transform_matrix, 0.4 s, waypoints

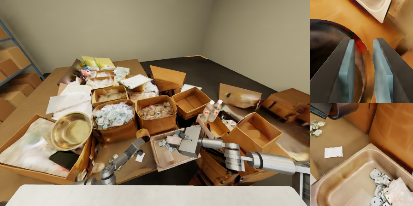R 410 -109 281, 42 75 -51, 89 -46 6, 82. L 423 94 206, 74 -38 -55, -26 59 -76, 12. Base. Camera 72 -1 855, 76 1 -65, 1 -100 -1
right matrix: 0.195 0.886 0.422 0.410 0.479 -0.461 0.747 -0.109 0.856 0.057 -0.514 0.281; gripper: 0.082
left matrix: -0.613 -0.265 0.745 0.423 -0.714 0.590 -0.377 0.094 -0.339 -0.763 -0.550 0.206; gripper: 0.012
base: 0.000 0.000 0.000

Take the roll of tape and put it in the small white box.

right matrix: 0.188 0.886 0.425 0.412 0.482 -0.460 0.746 -0.111 0.856 0.065 -0.514 0.282
left matrix: -0.779 0.257 0.571 0.436 -0.109 0.842 -0.528 0.036 -0.617 -0.474 -0.628 0.207; gripper: 0.000
